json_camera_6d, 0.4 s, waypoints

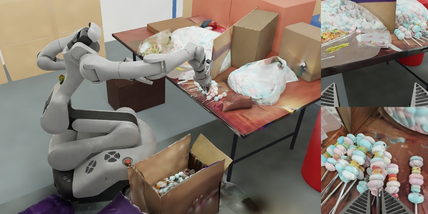R 278 -104 1941, 27 45 85, 78 42 -46, 15. L -70 -194 2143, 92 21 31, 14 57 -81, 119. Camera 1674, 0 -83 -56
{"right": {"position": [0.278, -0.104, 1.941], "rotation": [0.566, -0.790, 0.236, 0.781, 0.421, -0.462], "gripper": 0.015}, "left": {"position": [-0.070, -0.194, 2.143], "rotation": [0.353, -0.790, -0.501, 0.142, 0.574, -0.806], "gripper": 0.119}}

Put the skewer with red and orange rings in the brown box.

{"right": {"position": [0.279, -0.097, 1.943], "rotation": [0.565, -0.789, 0.242, 0.781, 0.416, -0.466], "gripper": 0.001}, "left": {"position": [-0.070, -0.194, 2.143], "rotation": [0.353, -0.790, -0.501, 0.142, 0.574, -0.806], "gripper": 0.119}}
